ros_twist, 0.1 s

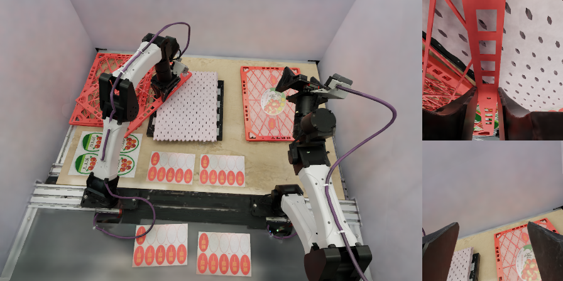R 307 -298 366, 96 -12 27, -2 -94 -34, 89. L 422 169 81, 0 0 -100, -56 -83 0, 25. Camera -180 -47 867, 46 0 -89, 5 -100 2

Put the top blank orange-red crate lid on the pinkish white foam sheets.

right_twist: {linear: {x: 0.000, y: 0.000, z: 0.000}, angular: {x: 0.00, y: 0.00, z: 0.00}}
right_gripper: {position: 0.089}
left_twist: {linear: {x: -0.061, y: -0.035, z: 0.084}, angular: {x: 0.01, y: 0.02, z: -0.31}}
left_gripper: {position: 0.008}
